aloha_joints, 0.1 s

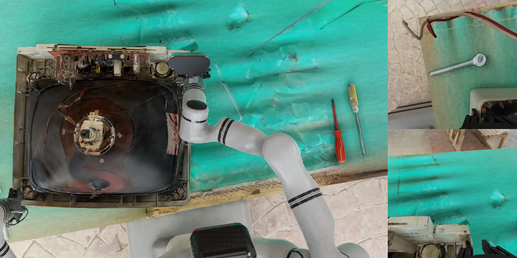R joints 90 109 -153 -43 -123 -63 261, 521 -51 118, 54 -15 -83, -17 -98 7, 23. L joints -4 -86 62 89 134 112 -243, 214 471 112, 4 -2 -100, 99 -16 4, 20. Camera 253 97 1449, 7 -9 -99, -15 -99 8
[-0.075, -1.506, 1.076, 1.552, 2.341, 1.957, -4.243, 0.32, 1.577, 1.901, -2.674, -0.750, -2.140, -1.104, 4.558, 0.37]

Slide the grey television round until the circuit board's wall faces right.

[-0.091, -1.514, 1.073, 1.556, 2.304, 1.903, -4.246, 0.28, 1.568, 1.885, -2.702, -0.762, -2.136, -1.160, 4.576, 0.27]
